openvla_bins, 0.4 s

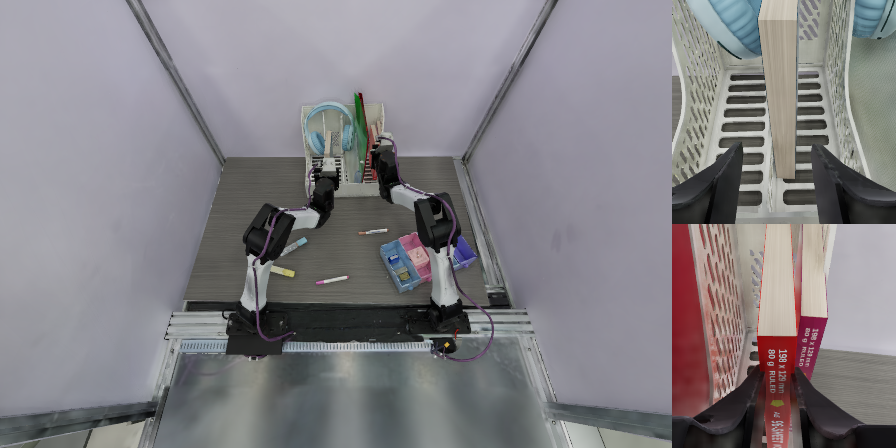R 166 -291 1080, -7 -83 56, 100 -9 -1, 15. L -35 -205 1067, 0 -85 53, 100 0 -1, 40. Camera 966, -3 -50 -86

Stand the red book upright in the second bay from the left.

128 121 98 130 127 128 0 127 137 112 129 130 132 116
